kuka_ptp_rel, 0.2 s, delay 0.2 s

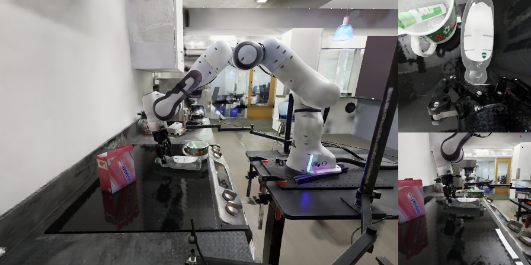R joints -6 48 -3 -86 2 123 -1, 643 -97 33, -21 3 -98, 17 99 0, 89. Camera 490 814 433, -1 -96 -27, -100 1 0

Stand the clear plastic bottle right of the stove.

PTP_REL {A1 0.01, A2 0.20, A3 0.00, A4 0.11, A5 0.01, A6 0.08, A7 0.00}
